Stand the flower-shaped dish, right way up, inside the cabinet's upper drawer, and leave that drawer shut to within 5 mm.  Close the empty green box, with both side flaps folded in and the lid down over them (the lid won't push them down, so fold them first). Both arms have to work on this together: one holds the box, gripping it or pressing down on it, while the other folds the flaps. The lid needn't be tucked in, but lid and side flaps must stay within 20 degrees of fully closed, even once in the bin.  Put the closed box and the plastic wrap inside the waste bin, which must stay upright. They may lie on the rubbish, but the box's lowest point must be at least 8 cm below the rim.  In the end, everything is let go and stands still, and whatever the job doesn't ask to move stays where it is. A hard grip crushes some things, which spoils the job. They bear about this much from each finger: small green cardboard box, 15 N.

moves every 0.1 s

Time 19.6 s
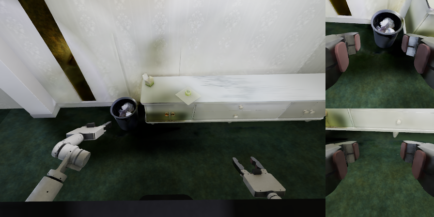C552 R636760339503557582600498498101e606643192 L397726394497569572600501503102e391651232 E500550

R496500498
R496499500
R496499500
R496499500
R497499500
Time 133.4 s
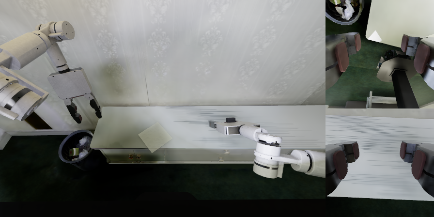C551 R580701383500577564600499501101e656617276 L389680378510596474597497524101e380566325 E500550

Re498492497
R501497499 L502495499e488509496
L500498501e487513496
L500502501e495505498
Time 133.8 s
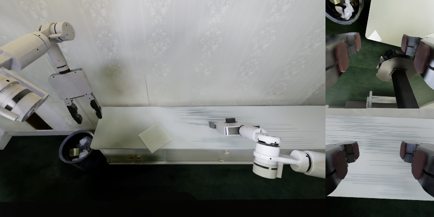C551 R580702382500577564600499501101e656618276 L389680378510596474597497524101e380567325 E500550

R500503501e498497497 L498504500
Re498493497
R500497498 L502495499e490508497
Le490512497
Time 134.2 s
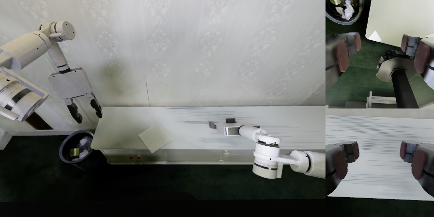C551 R580702382500577564600499501101e656618276 L390680378510596474597497524101e380568325 E500550

R500503501 L498507505502501500500e493510498
L497512509503503501500e493513498
L496520517506507502500e493519497
L496528525509510503500e489528494
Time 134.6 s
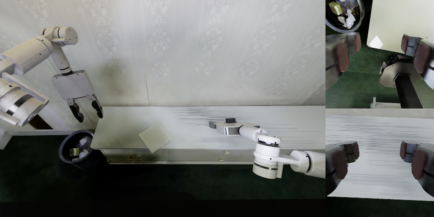C551 R580701382500577564600499501101e656618276 L388685383507597479598497519101e379571324 E500550

L502534531511514503500e489534492
L507537533513517503500e488538489
L517539532514519502500e484544485
L528539528515522501500e485545482
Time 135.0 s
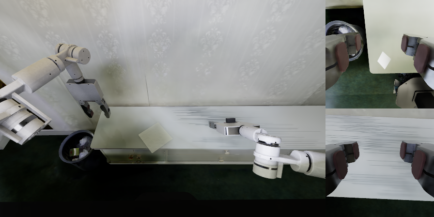C551 R580701382500577564600499501101e656618276 L393702400499600501599501489102e374589319 E500550

L541536523516523499500e484546478
L557532515516524497500e485546475
L567525504515524496500e487542473
L579518492514524493500e487541471
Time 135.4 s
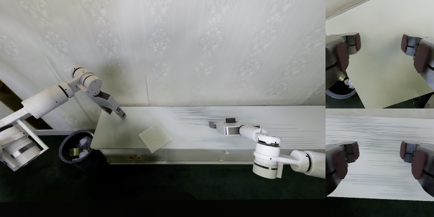C551 R580701382500577564600499501101e656618276 L419714408509596525589504455102e368607308 E500550

L582510480513523492500e487537470
L582501471512521491500e487533469
L578494465510519490500e488528471
L569489463509516490500e489523474
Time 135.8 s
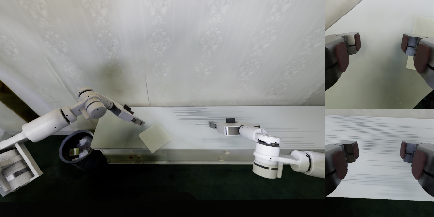C551 R580701382500577564600499501101e656618276 L453713398531587537572504430102e364620297 E500550

L556486465507512491500e491519477
L540487470504508493500e494513483
L524492480502505496500e496507490
L509497490e498503496
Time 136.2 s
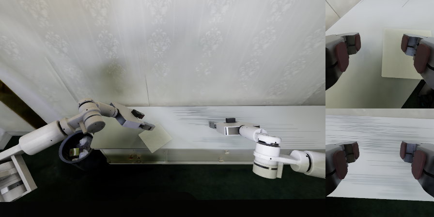C551 R580701382500577564600499501101e656618276 L468708390542582539563504423102e362625291 E500550

L502498495
L500498497
L500498497
L501499497
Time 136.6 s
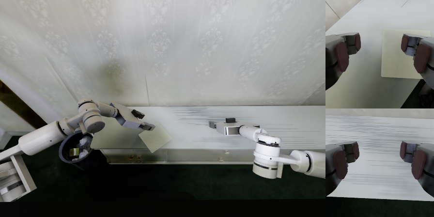C551 R580701382500577564600499501101e656618276 L468708389543582539563504423102e362625290 E500550

hold
hold
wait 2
L500506500500500500487
L500513500500500500487
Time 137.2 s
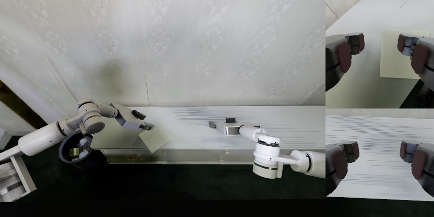C551 R580701382500577564600499501101e656618276 L468709389543582539563503423086e362626290 E500550

L501514499e510513490
L501511499e512514490
L503511498500500499486
L501514499500500500487
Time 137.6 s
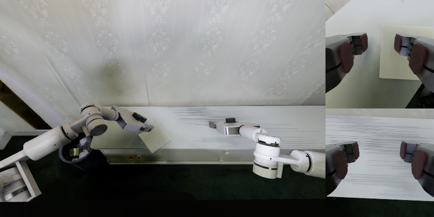C551 R580701382500577564600499501101e656618276 L469714388543582539563503422070e365629286 E500550

L500515499
L501510500
L501509500500500500493e509509493
L501510500500500500492e510510492
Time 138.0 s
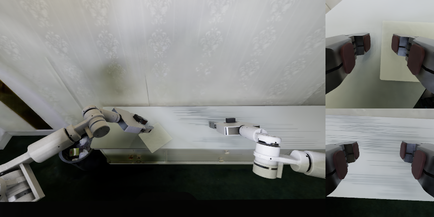C551 R580701382500577564600499501101e656618276 L469719389543582539563504422060e367632285 E500550

L501509498500500500493
L500507499500500500494
L500506500500500500492
L501504500500500500487
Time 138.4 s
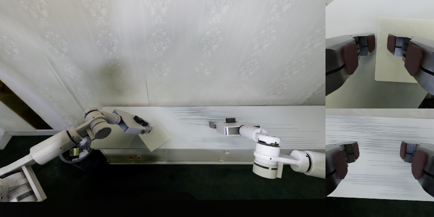C551 R580701382500577564600499501101e656618276 L469721389543582539563504423038e368633284 E500550

L501504499500500500487
L500504500500500500489
L500503500500500500492
L500501500500501500491
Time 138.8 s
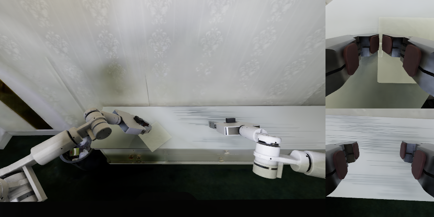C551 R580701382500577564600499501101e656618276 L469722389543581539563504423015e369633283 E500550

hold
Le503503497
Le504504497
hold
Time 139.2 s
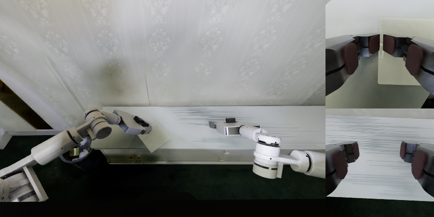C551 R580701382500577564600499501101e656618276 L469722389543581539563503422014e369634283 E500550

hold
hold
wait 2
L500495499
L500489500
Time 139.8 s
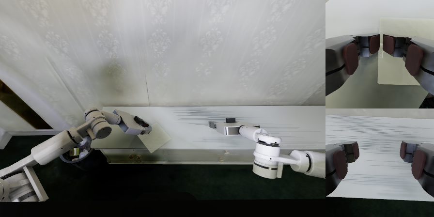C551 R580701382500577564600499501101e656618276 L469722388543582538563503422014e369633283 E500550

L499491500
L500489501
L500487501
L500489501
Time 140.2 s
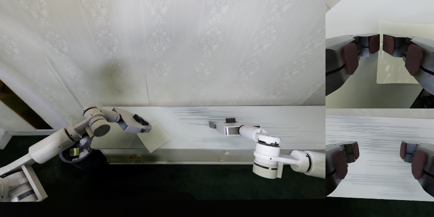C551 R580701382500577564600499501101e656618276 L469718388543582538562504422014e369633284 E500550

L500489500
L500487500
L500490501
L500496501
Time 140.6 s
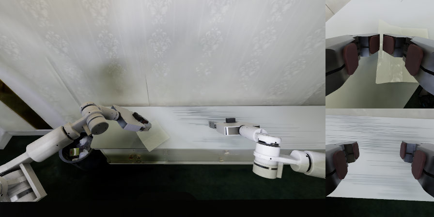C551 R580701382500577564600499501101e656618276 L469713388543582538562504422014e368632285 E500550

hold
hold
hold
L494500500500498500500
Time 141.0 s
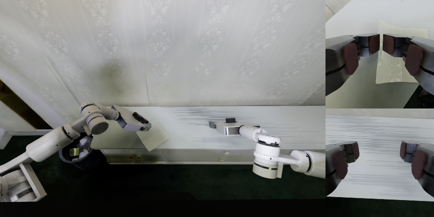C551 R580701382500577564600499501101e656618276 L469712388543582538563504422014e368632285 E500550

L488500499500496500500
L486501499500496500500
L486501498500497500500
L486501498500497500500
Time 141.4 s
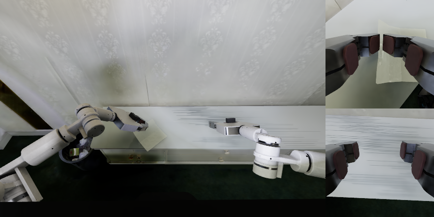C551 R580701382500577564600499501101e656618276 L464712388541582540567503425014e365633282 E500550

L487501499500497500500
L487501499500497500500
L487501499500496500500
L486501499500496500500
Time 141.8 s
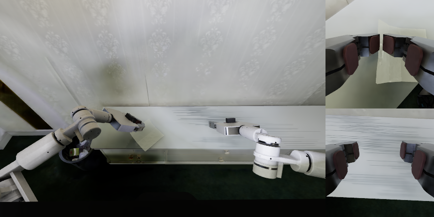C551 R580701382500577564600499501101e656618276 L457712387539582543571503430014e363634278 E500550

L486501498500497500500
L486501498500497500500
L488501499499497500500
L487501499499496500500
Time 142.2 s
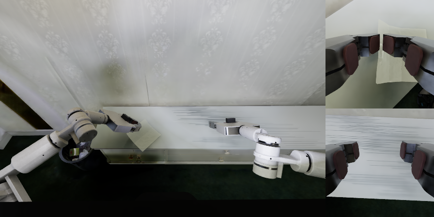C551 R580701382500577564600499501101e656618276 L452712387536582544574503433014e360634275 E500550

L486500499500496500500
L486501498500497500500e489499494
L486501499500496500500e488498494
L485501499500496500500
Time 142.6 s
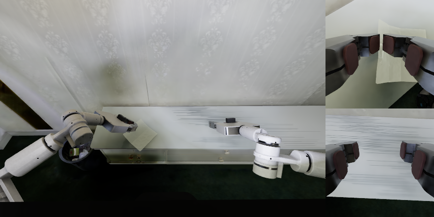C551 R580701382500577564600499501101e656618276 L445712386534582546578503438014e357634273 E500550

L488501498
L488501499500497500500
L486500500500496500500
L486501498500497500500
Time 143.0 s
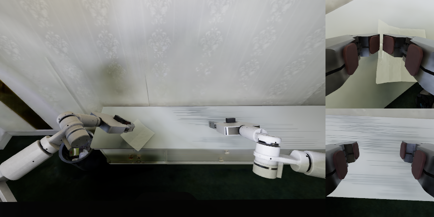C551 R580701382500577564600499501101e656618276 L441712386532582547581502441014e355634270 E500550

L485501499500496500500
L486501499500496500500
L488501499500497500500
L488501498500497500500
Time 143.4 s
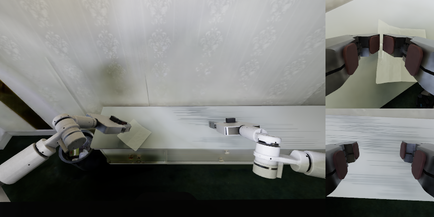C551 R580701382500577564600499501101e656618276 L435712386529582549584502446014e352635266 E500550

L486501498500496500500e490497495
L486501498500496500500e490496496
L485501499500497500500
L486501499500497500500
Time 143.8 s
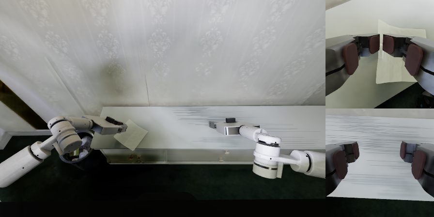C551 R580701382500577564600499501101e656618276 L428712385527582551587502451014e349634264 E500550

L487500499500497500500
L488501498500497500500
L486501499500496500500
L486501498500496500500
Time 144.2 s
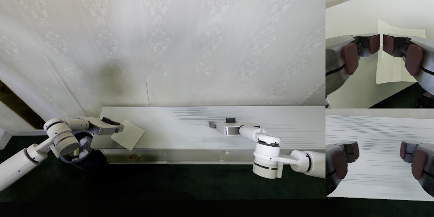C551 R580701382500577564600499501101e656618276 L423712385524582553590502456014e348634261 E500550

L486501499500497500500
L487501499500497500500e492496497
L487500499500497500500e492496498
L487501498500497500500
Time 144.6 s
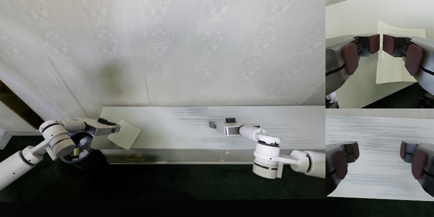C551 R580701382500577564600499501101e656618276 L417712384522582553592501461014e344632260 E500550

L486501499500496500500
L483501499500497502500e473473513
L484500499500497501500
L485500499500497501500
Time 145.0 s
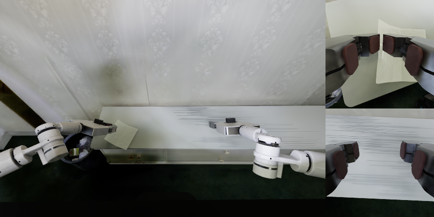C551 R580701382500577564600499501101e655618276 L411712383518582554594502466014e332621264 E500550

L486501499500497501500
L487500500500497500500
L485501499500497500500
L485500499500497500500
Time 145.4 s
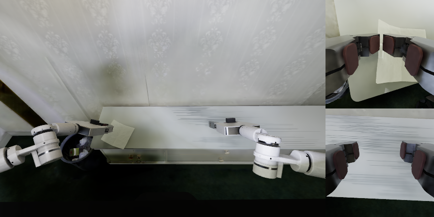C551 R580701382500577564600499501101e655618276 L405712383515582555596501471014e327614265 E500550

L485500499500497501500
L485500500500497501500
L488501499500497500500
L488500499500497500500
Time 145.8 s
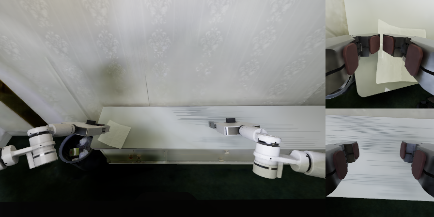C551 R580701382500577564600499501101e655618276 L400712382512582556597502476014e323608266 E500550

L486500499500497500500
L485500500500497500500
L485501499500496500500
L485500499500496500500
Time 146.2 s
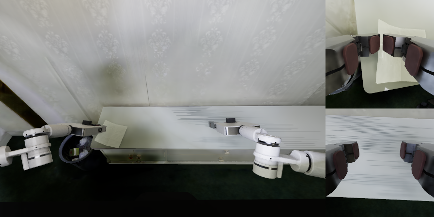C551 R580701382500577564600499501101e655618276 L393712382510582556598501482014e320604267 E500550

L487500499500497501500
L487500500500497501500
L487500499500497500500
L486500499500497500500
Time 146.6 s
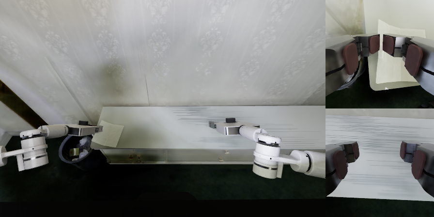C551 R580701382500577564600499501101e655618276 L388712381506582557599502486014e318600267 E500550

L486501499500497500500
L486501499500496500500
L487501499500497500500
L488500500500497500500
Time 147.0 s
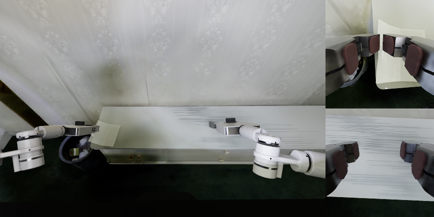C551 R580701382500577564600499501101e655618276 L383712381504582557600501491014e317597266 E500550

L486500499500496500500
L486500499500497500500
L485501499500497501500
L486501499500496500500
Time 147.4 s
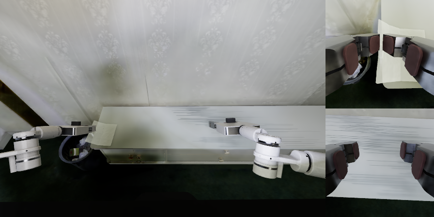C551 R580701382500577564600499501101e655618276 L377711381501582557600502496014e315596265 E500550

L488500499500497500500
L487500499500497500500
L487500499500497500500
L485501499500496500500
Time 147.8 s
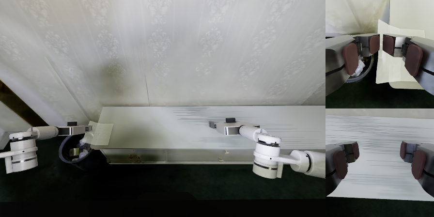C551 R580701382500577564600499501101e655618276 L371711380498582557600501502014e314593264 E500550

L485501499500496500500
L486500499500497500500
L488500499500497500500
L487501499500497500500
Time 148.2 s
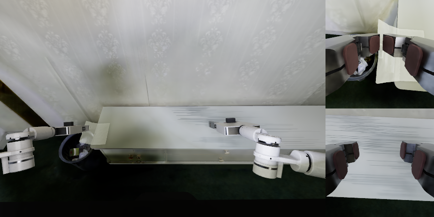C551 R580701382500577564600499501101e655618276 L366711380496582557600501506014e313592263 E500550

L487501499500497500500
L486500499500496501500
L486500499500496500500
L487501499500497500500
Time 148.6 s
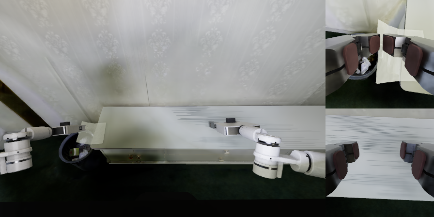C551 R580701382500577564600499501101e655618276 L360711379492582557599501512014e312591261 E500550

L487501499500497500500
L488500499500497500500e499504493
L486500499500496500500e500505492
L485500499500496500500
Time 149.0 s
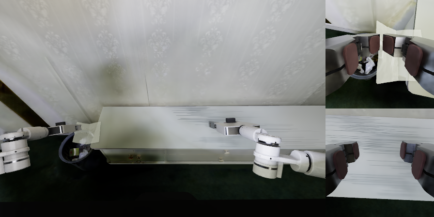C551 R580701382500577564600499501101e655618276 L354711379489582556598501518014e311591259 E500550

L486501498500497500500
L486500499500496500500
L487501499500497500500
L488501500500497500500
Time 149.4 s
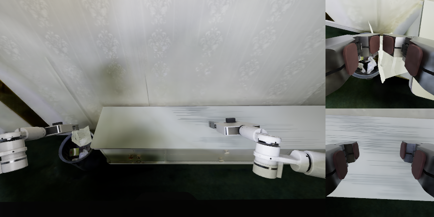C551 R580701382500577564600499501101e655618276 L349711378487582556597500522014e311590258 E500550

L486501499500496500500
L487500499500496500500
L486500499500497500500
L486501499500497500500
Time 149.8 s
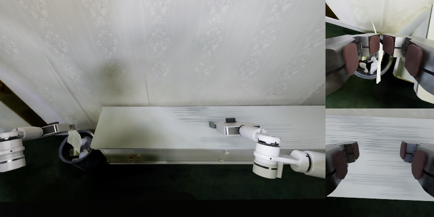C551 R580701382500577564600499501101e655618276 L343711378484582555596500528014e310589258 E500550

L486501498500497500500
L489504499500497500500
L488507499499497500500
L488508499500497500500
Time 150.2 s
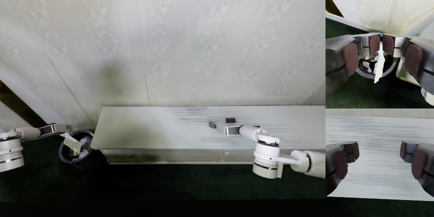C551 R580701382500577564600499501101e656618276 L337712377481582554595500533014e310588257 E500550

L488507500500497500500
L488507499500497500500
L490505500
L495509500500499500500
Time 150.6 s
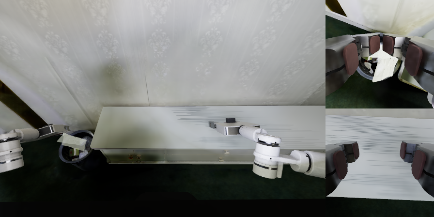C551 R580701382500577564600499501101e655618276 L333715377479582553593500536014e310589257 E500550

L497513500
L498515499500499500500
L498515499
L498514500
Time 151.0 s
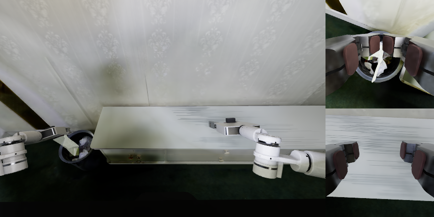C551 R580701382500577564600499501101e656618276 L332721377479582553593500537014e312594256 E500550

L498512500500499500500
L499513499
L500514500
L500515500
